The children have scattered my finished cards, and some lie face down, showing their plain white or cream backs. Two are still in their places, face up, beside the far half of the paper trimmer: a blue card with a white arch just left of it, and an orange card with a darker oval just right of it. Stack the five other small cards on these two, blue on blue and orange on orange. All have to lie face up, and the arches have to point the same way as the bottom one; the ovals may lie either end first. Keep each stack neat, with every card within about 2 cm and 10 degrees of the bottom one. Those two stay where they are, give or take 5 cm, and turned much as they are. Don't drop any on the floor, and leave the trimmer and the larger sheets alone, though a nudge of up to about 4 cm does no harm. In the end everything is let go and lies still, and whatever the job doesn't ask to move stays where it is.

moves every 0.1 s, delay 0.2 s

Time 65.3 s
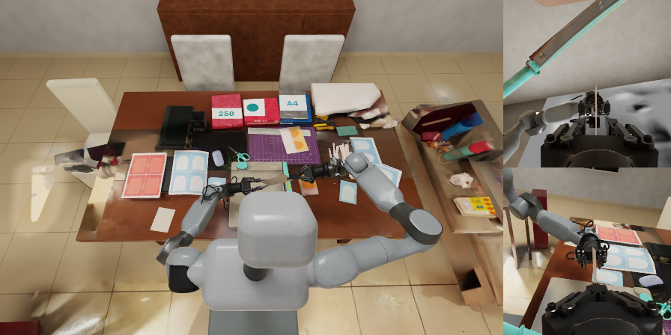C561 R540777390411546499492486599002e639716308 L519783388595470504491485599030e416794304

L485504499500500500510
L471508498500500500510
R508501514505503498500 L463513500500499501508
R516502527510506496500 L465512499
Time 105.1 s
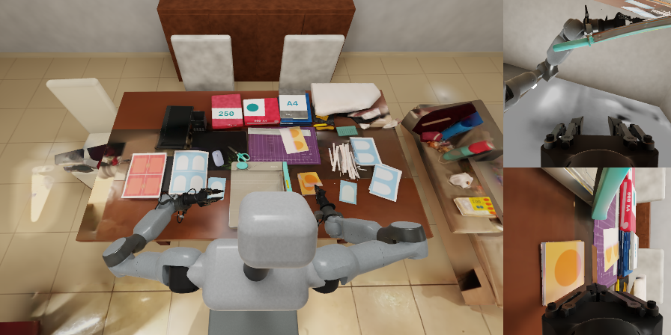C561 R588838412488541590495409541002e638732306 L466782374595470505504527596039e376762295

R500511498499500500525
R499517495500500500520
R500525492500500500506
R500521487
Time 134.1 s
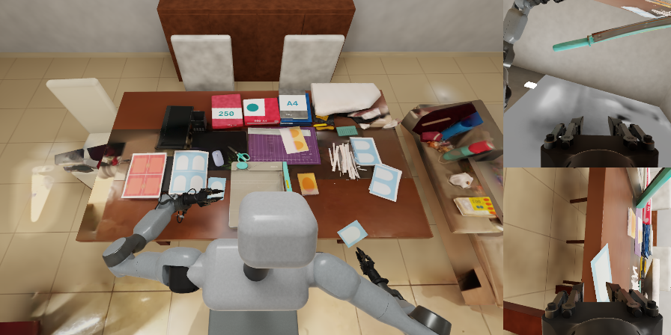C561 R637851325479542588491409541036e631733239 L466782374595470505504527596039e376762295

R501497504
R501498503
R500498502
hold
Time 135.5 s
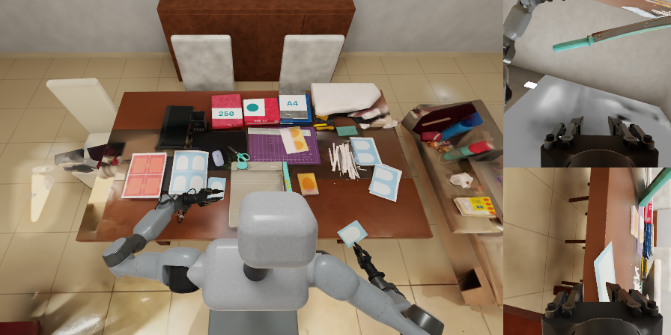C561 R636856334479541589491409540036e629740239 L466782374595470505504527596039e376762295

R499496503500500500473
R500491499500500500472
R500486499500500499487
R500475501
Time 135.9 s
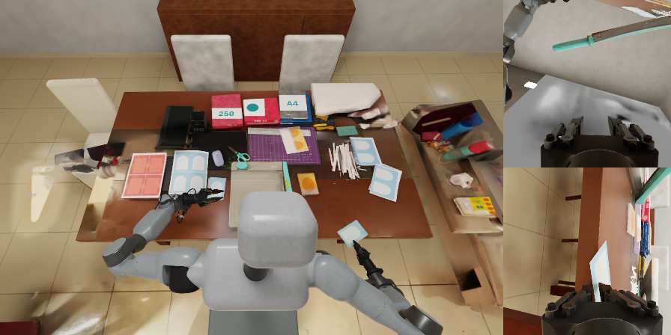C561 R636854337480540589491408539009e628740238 L466782374595470505504527596039e376762295

R500468501
R499465506
R498467511
R498471519e502476499
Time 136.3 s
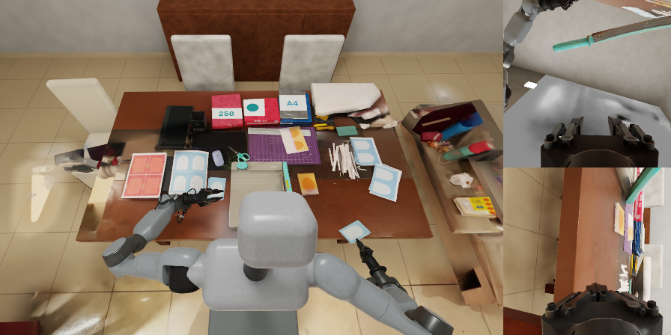C561 R636843339481539590491408538002e630730238 L466782374595470505504527596039e376762295

R498475525e501483500
R498484516
R498495505
R499502498
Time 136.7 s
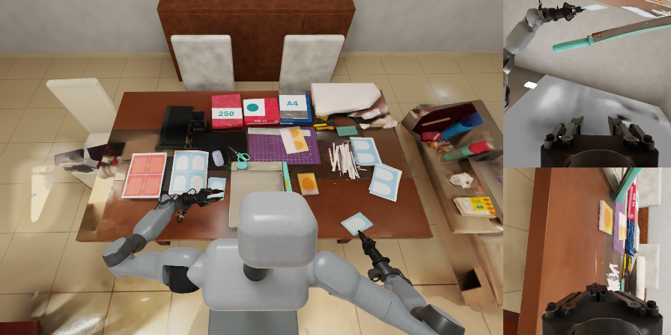C561 R636833346481540590491408539002e631722238 L466782374595470505504527596039e376762295

R500502498
R500502498
R500502499
hold
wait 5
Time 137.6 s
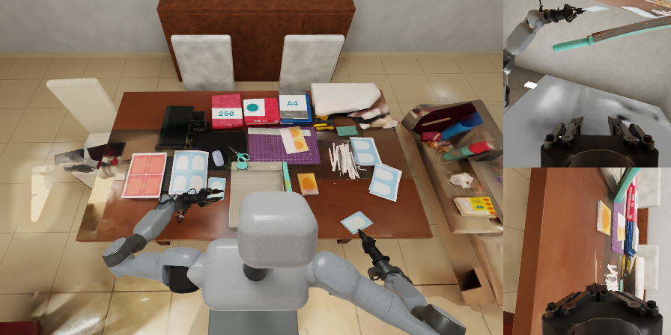C561 R636832347480540589490408539002e631721238 L466782374595470505504527596039e375762295

R490490505501498501500 L508497501494499501505
R479480510502496503500 L517494502489497502505
R475474512503496503500 L521491499488497501500
R475475512503496502500 L523491498487498500500
R474476512503496502500 L523493499487498500500
R474476512504496502500 L523493499488497500500
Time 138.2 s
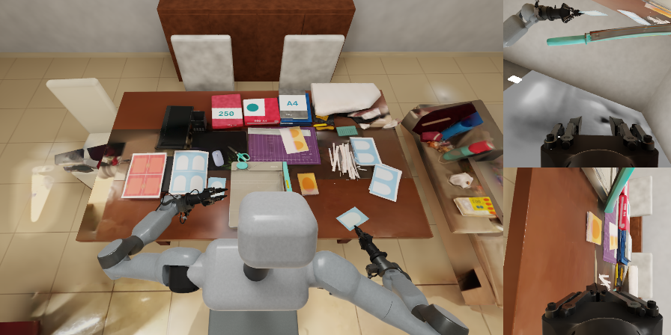C561 R628825351475537589492407536002e631718238 L472780376596474514498541591044e373758293

R474477512504496502500 L523494499488497500500
R473477513503496503500 L523494498487497500500
R473477513503495503500 L523494498487497500500
R473477513504495502500 L523494498488497499500
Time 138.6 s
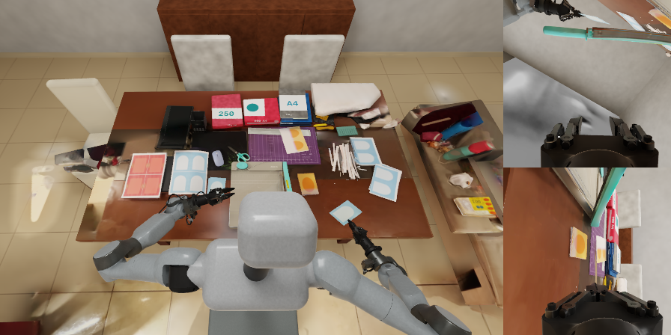C561 R619817355470533589492406532002e631716237 L480778377595478522493555583044e371755291

R473478514504496502500 L524494499488496498500
R473478514504496502500 L523495499488496499500
R472478514504496502500 L523495498488497499500
R471479515503495502500 L523494499487496498500
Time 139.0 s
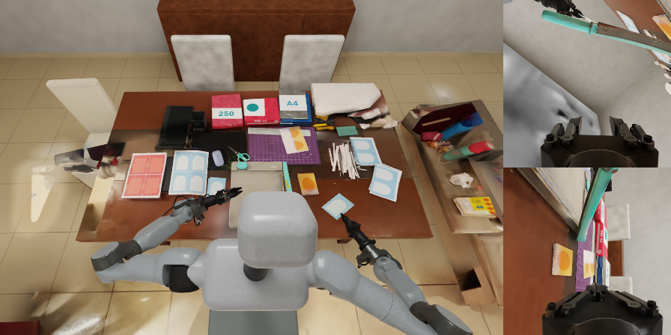C561 R607808361462527588494404527002e631715237 L489777379593483533488571570044e370754289

R472479515503495502500 L523495499488496498500
R471478515504496503500e501506502 L525494497488496497500
R470478515504496503500e501507502 L525495499488496497500
R471478515504496503500 L525495498488496497500e508516498
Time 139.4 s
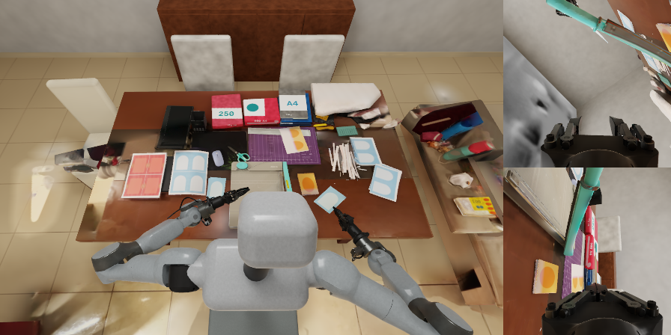C561 R596801367456523587495403523002e632716238 L497776380590489542484582555044e371755289

R471478516504495502500 L524494499489496496500e510519498
R470478516505495502500 L523493500489495496500
R470478516505496502500 L522494501489495496500
R469480515504496503500 L523493499489495496500
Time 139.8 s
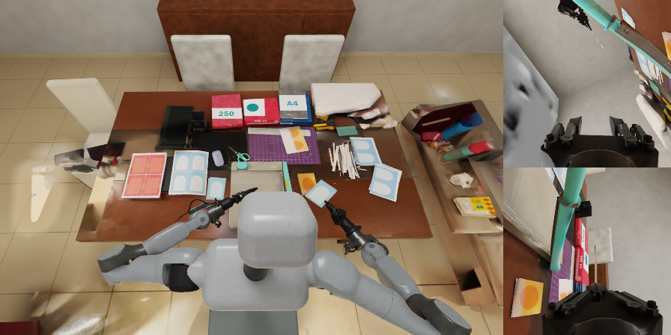C561 R585793372450518585498402519002e633718240 L506775381587495550484591539044e374761289

R468480515504495503500 L524495500489494496500
R469481515504495502500 L524494499489495495500
R469481516504495502500 L524494499489495495500
R468482515504495503500 L524495500489494495500
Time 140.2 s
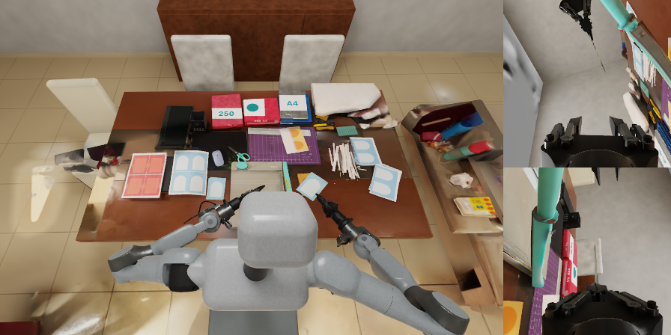C561 R573786378445512583500401514002e636720246 L514774382582500558485596522044e380769290

R470483514504496502500 L523494499490494495500
R479488509503497501500 L515496499494497497500
R482490507502497501500 L512496499496498497500
R484492508502498502500 L510498501495497497500e517515499
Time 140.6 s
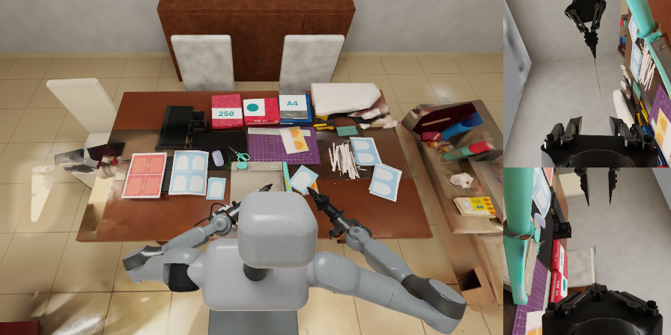C561 R563781384440507580502401510002e639721255 L522773383577504564489599507044e388778292

R484492508502498502500 L512497499495497497500e517516499
R486493506e503503512 L508497501497497498500
R489493505502498500500e502503509 L507497500498498498500
R492494504 L506498500498499499500
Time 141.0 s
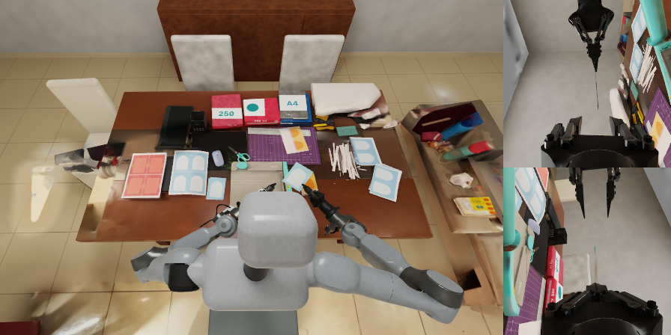C561 R557778387438504578504400508002e640722261 L526773383574506567492600500044e394784292

R494495504 L506499499498499499500
R495496504501500501500 L505498500498499499500
R494496503 L505498499
R494495503502499501500 L505498500498499499500
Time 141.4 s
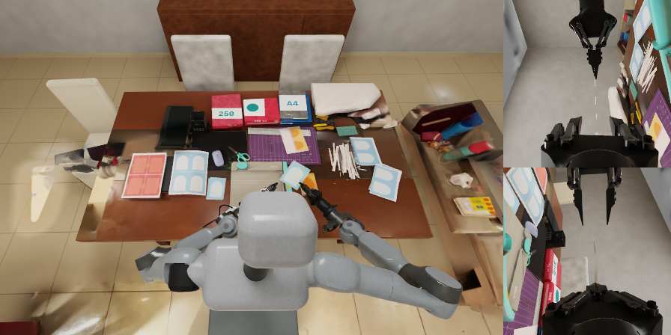C561 R554777388437504578504400507002e641722263 L528773383573507568493600497044e397786293

R494495503 L505498500
R497497503 L503498499
R499497502
R500497502
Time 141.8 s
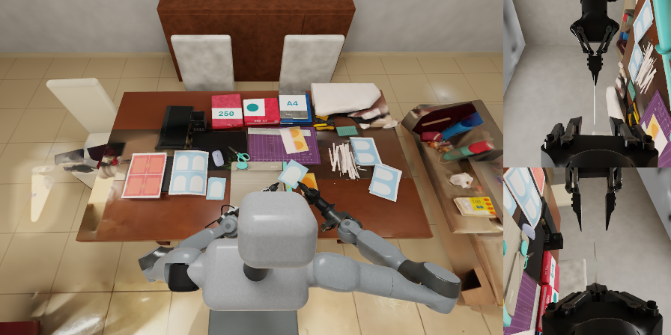C561 R552777389436502577505400507002e642722267 L529773383572509569494600494044e399787294

R500497502
R501497501
R501498501
hold
hold
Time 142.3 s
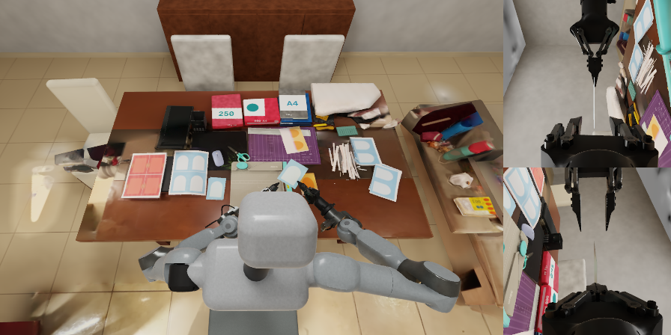C561 R552776389436502577505400506002e642722267 L529772383572508569494600494044e399788294

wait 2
L507500507
L513501512
L510503511
L508504509
L508504509
L508503509
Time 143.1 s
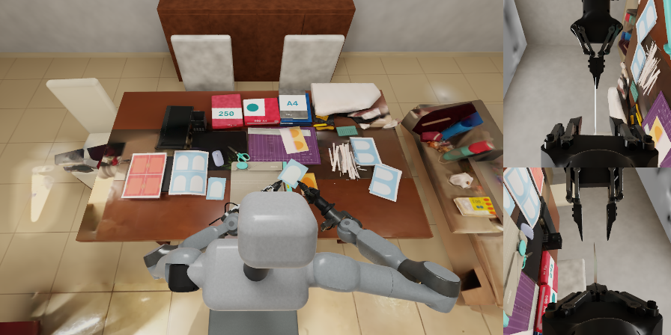C561 R552776389436501577505400506002e642722267 L533772386572508569495600494044e403790296

L507503508
L504502506
L503503505
L504503505
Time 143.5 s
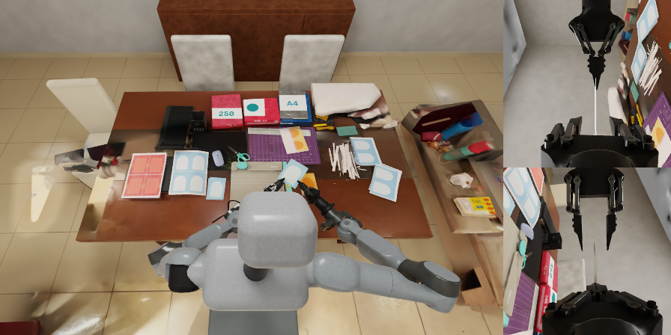C561 R552776389436501577505400506002e642722267 L536772389572508569494600494044e407791299

L505502505
L504503505
L504503505
L503502504
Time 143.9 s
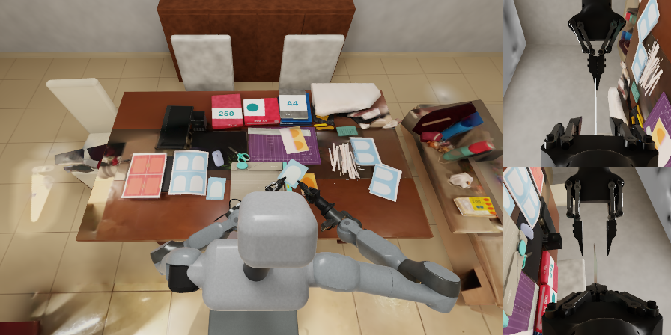C561 R552776389436501577505400506002e642722267 L538773391572508569494600494044e408792301

L501502502500500500460
L500502501499500500460
L500502501499500500468
L500502501500500500488
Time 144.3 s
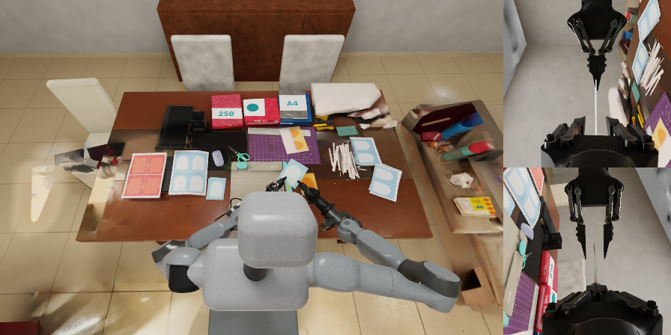C561 R552776389436501577505400506002e642722267 L539773392572508569495600494023e410792301

hold
hold
hold
hold
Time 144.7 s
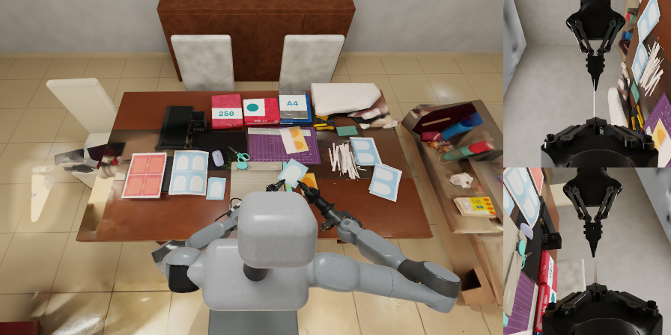C561 R552776389436501577505400506002e642722267 L539773392572508569495600494001e410792301

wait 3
R499500499500500500530
R499500499500500500530
R500500500500500500523
R500500500500500500507
hold
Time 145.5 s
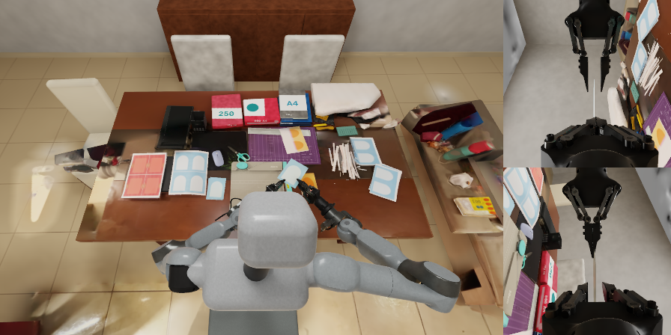C561 R552776389436501577505400506024e642722267 L539773392572508569494600494001e410792301

hold
hold
R510500489500500500511
R520500477500500500511
R519501484499501500508
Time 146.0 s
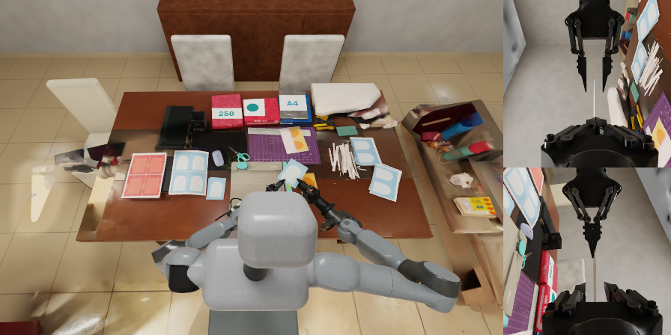C561 R552776388436501577505400505031e641722265 L539773392572508569494600494001e409792301

R520500485 L487507501498498500500
R521499478 L474514503497496501500
R525500477 L470517504496496501500
R521500487 L471515504496496501500
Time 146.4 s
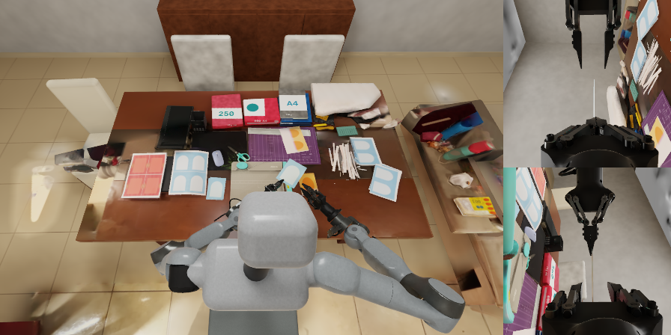C561 R558775380435502576505400506040e638722253 L536775392571509570494600493001e408792300

R515499494 L469517504497495501500
R510498497 L472516503497496501500
R509498497 L472518502496496501500
R510498497 L469516504497495501500
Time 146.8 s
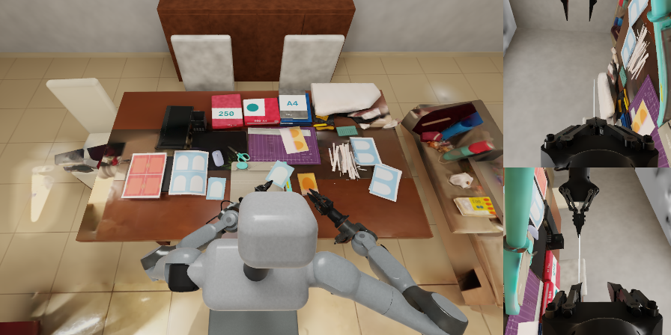C561 R564775375436502577505400506040e635721244 L523782394566514574494599488001e400788294

R510498497 L471517503497496501500
R510498497 L471517503497496501500e489493483
R510498497 L469519504496495501500e490493482
R510498498 L471519504496496501500
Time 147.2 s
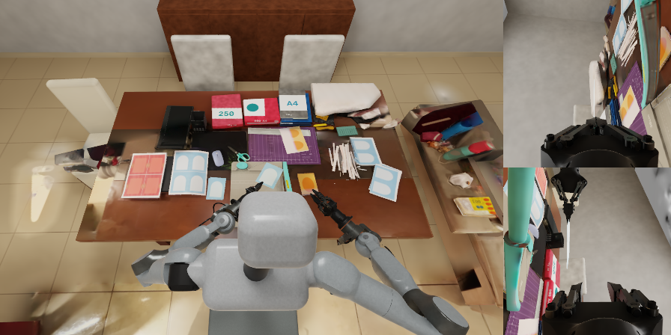C561 R568775374436502577505400506040e633721242 L512788396561518577493598483001e394784288

R510498497 L471518504497496502500
R510498497 L469520504497495502500
R509498497 L471519503496495501500
R509498497e501491501 L470520504496495501500
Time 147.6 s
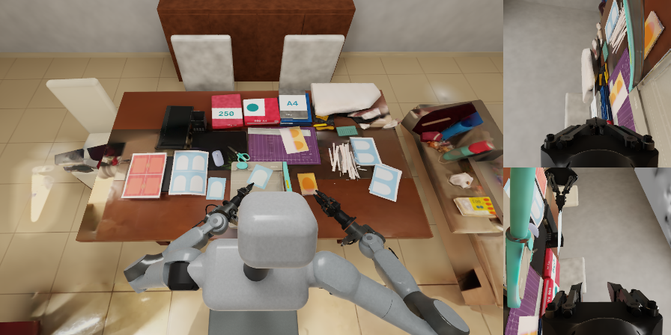C561 R571774373436502577505400506040e632720240 L500795398556522580493597478001e390781283

R510498497e501489502 L468519504497495501500
R509500497 L469520504497496501500
R508499497 L470520504497496502500
R509498497 L468520504496495502500e495494488
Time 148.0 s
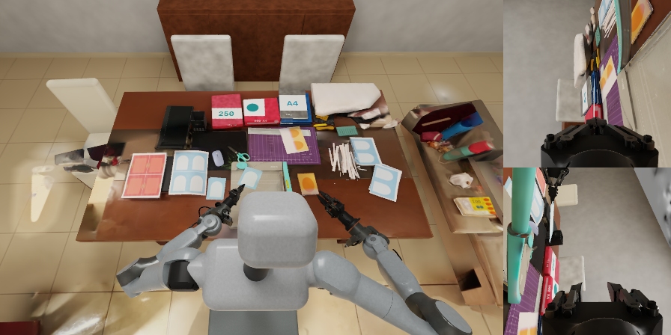C561 R575773371436502577505400506040e632717239 L488802399550526582494596473001e386777278

R509498497e501490502 L470519504496495501500e497495488
R510498497e502488504 L470519503497495501500
R509500496 L468520504497495501500
R508500497 L470520503497495501500
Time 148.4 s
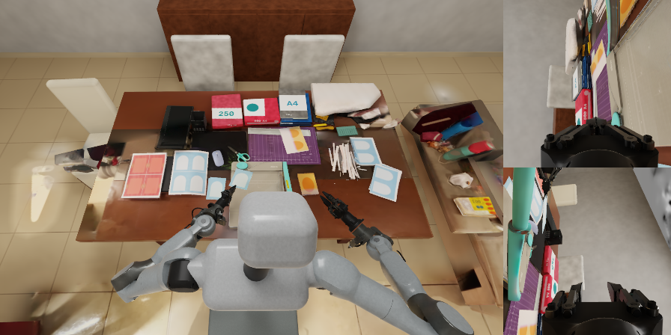C561 R578772370436501577505400506040e632715238 L477809401545530584494595469001e383774275

R509499497 L470519504497495501500
R510498497e501489504 L468521503496495501500
R509498497e502487506 L469519504497496502500
R508500497 L470519503497496502500
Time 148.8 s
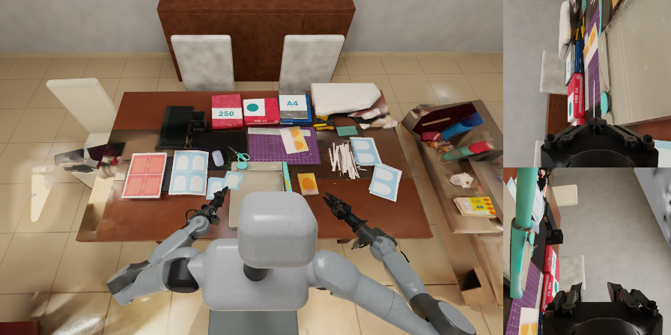C561 R581772369436501577505400506040e632713239 L465817402538534586496593465001e381771272

R508499497 L470519503497495501500
R508499497 L471518503497495501500
R506499498e502489507 L482512502498497500500
R505499498e503487510 L485509502499498500500
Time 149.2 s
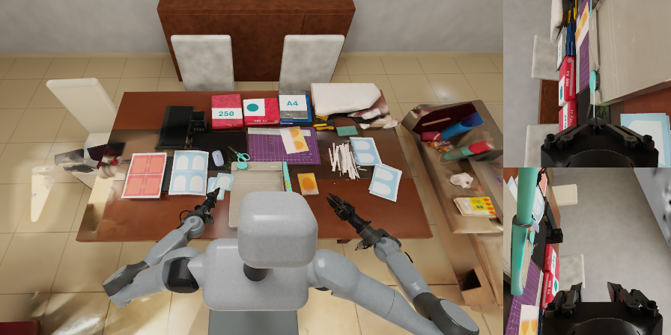C561 R585771368436502577505400506040e632710240 L453824404532538587496592461001e380769271

R503501498 L485509501499498501500
R503501499 L484510501498498501500
R503499499 L487508501499498500500e502502496
R502499499e502491508 L489506501499498500500e502502496
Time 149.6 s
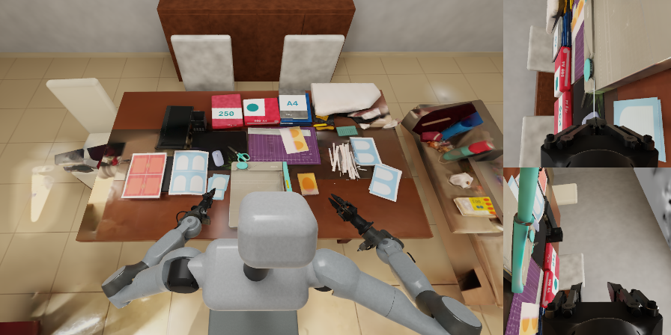C561 R587771367436502577505400506040e633707241 L448827404529540587497591459001e379768270

R502499499e503489510 L492506501
R501502499 L494504501
R501501500 L494504501499499500500
R502499500 L494504501
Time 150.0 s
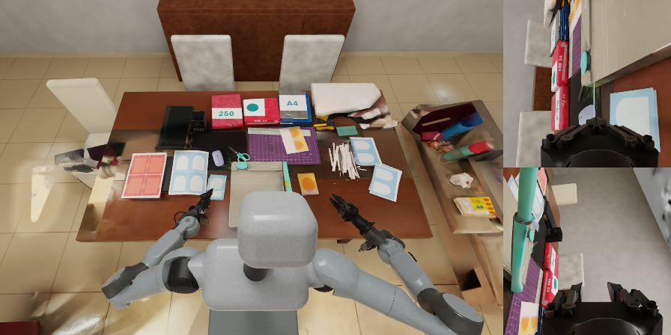C561 R588771366436502577505400506040e633704243 L444829405528541587498591458001e380769269

L493505500499499501500
Re502492509 L494504500
Re502492509 L496502500
R499502499 L497502500
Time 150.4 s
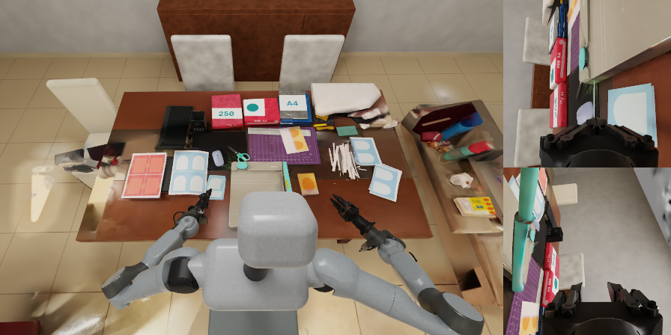C561 R588770366436501577505400506040e633704244 L442830405527541587498591458001e380769269

L498501500
hold
hold
hold
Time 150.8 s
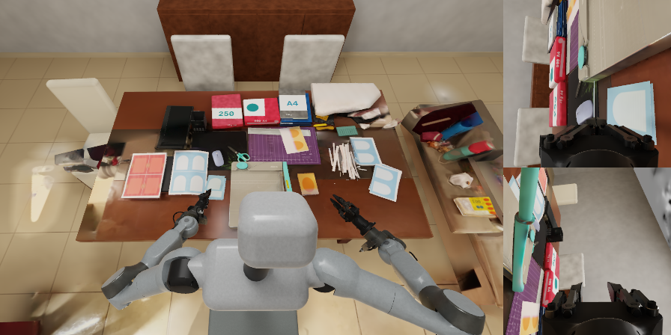C561 R588771366436502577505400506040e634702245 L442831405526542587497591458001e380769269

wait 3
L502514501
L503528501500499500500
L503527499
L502517499
L500509500501500500526
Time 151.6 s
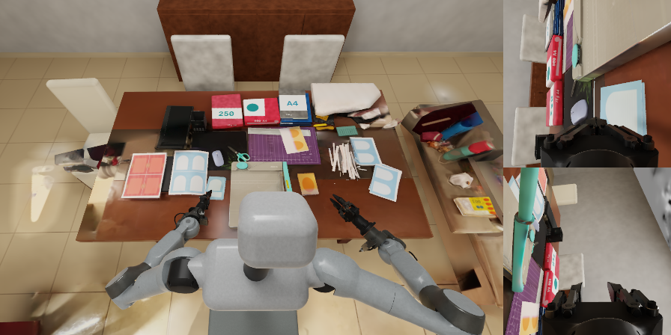C561 R588771366436502577505400506040e634702246 L442837405526542587498590457001e382772269

L502509498500500500526
L501518494500500500520
L502526492500500500505
L501521487
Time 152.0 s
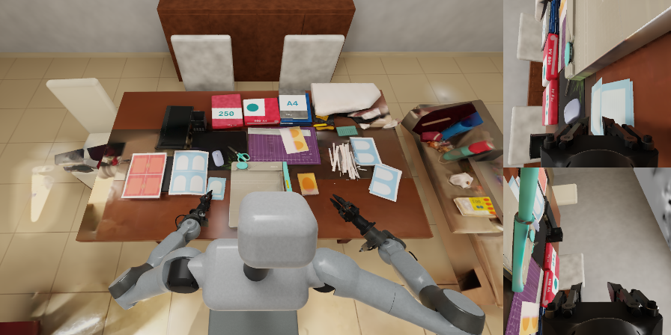C561 R588771366436502577505400506040e634702246 L441841405525542587498590457022e384773269

L501508485
L501498477
L502495471
L503480471
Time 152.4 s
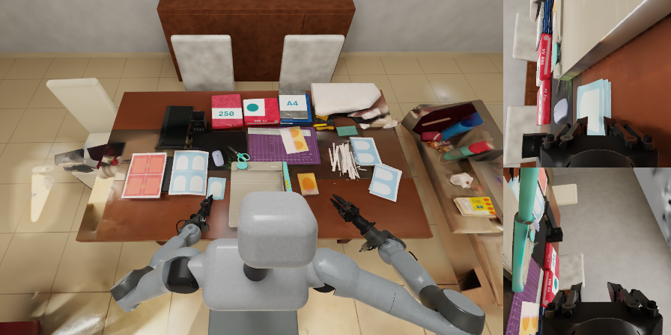C561 R588771366436502577505400506040e634702246 L441848399525542587498590457026e384774266

L503465475
L504452485
L505451490e484471491
L505468496e493484493
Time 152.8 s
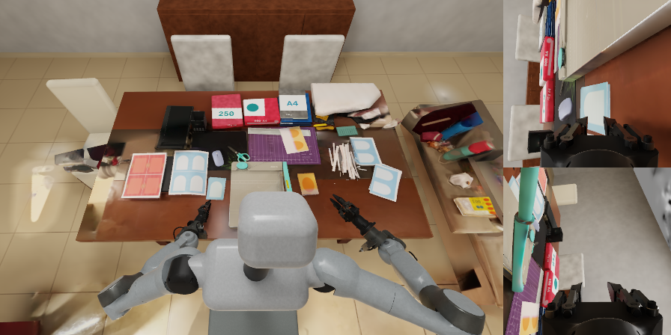C561 R588771366436502577505400506040e634702246 L440839389524543587497590457026e379765261

L504487499
L502499499
L501498500
L501498500
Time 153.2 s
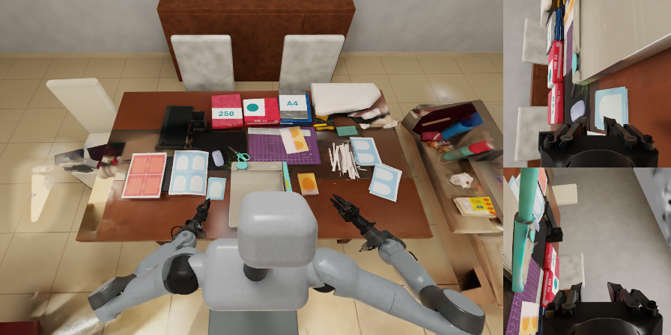C561 R588771366436502577505400506040e634702246 L441830387525542587498590457026e375758259

hold
hold
hold
hold
hold
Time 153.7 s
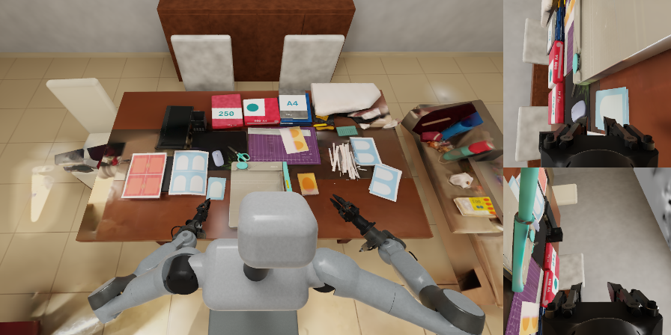C561 R588771366436502577505400506040e634702246 L441829387525542587498590457026e375758259

hold
hold
hold
hold
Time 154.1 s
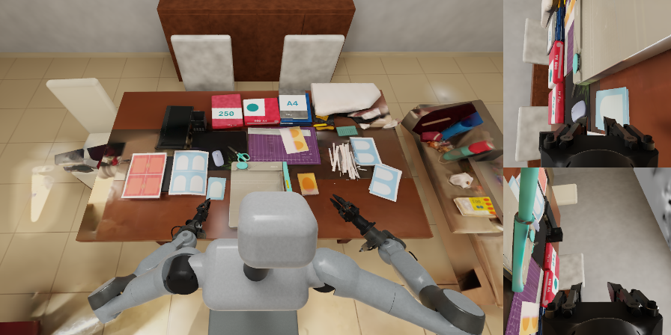C561 R588771366436502577505400506040e634702246 L441829387525542587498590457026e375758259

hold
hold
hold
hold
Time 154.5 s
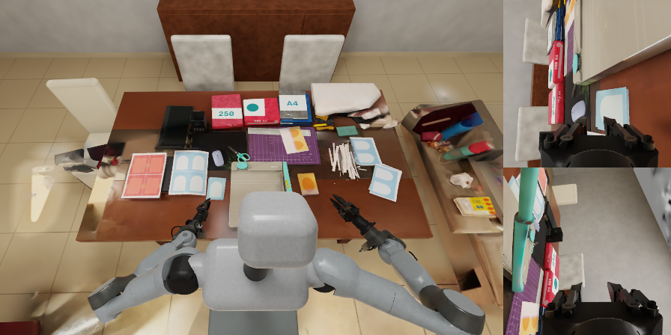C561 R588771366436502577505400506040e634702246 L441829387525542587498590457026e375758259

hold
hold
hold
hold
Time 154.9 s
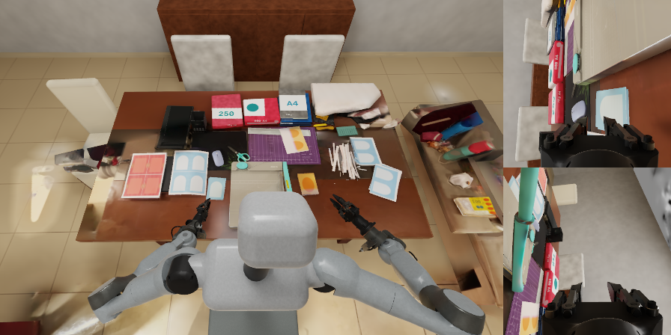C561 R588771366436502577505400506040e634702246 L441829387525542587498590457026e375758259

done
